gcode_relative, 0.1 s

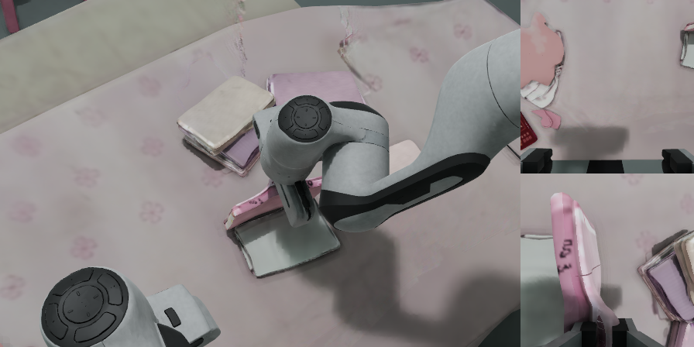R 546 -33 143, 26 -6 -96, 94 -23 27, 10. L 329 322 308, 2 0 -100, -1 -100 0, 78. Camera 128 291 1019, 43 -30 -85, -56 -83 0

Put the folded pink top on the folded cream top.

T1 G91 G1 X-0.5 Y-13.1 Z7.2 A0.0 B0.0 C0.0 S0.0
